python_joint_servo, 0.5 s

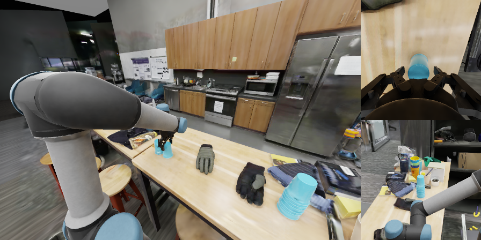R joints -173 -80 113 -123 -90 97, 479 198 80, 0 0 -100, -100 0 0, 85. Camera -33 -244 607, 76 48 -44, 51 -86 -5
arm.servo_j([-3.011, -1.395, 1.978, -2.149, -1.572, 1.699])
arm.gripper.move(0.085)

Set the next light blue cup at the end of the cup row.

arm.servo_j([-3.125, -1.534, 1.912, -1.947, -1.572, 1.585])
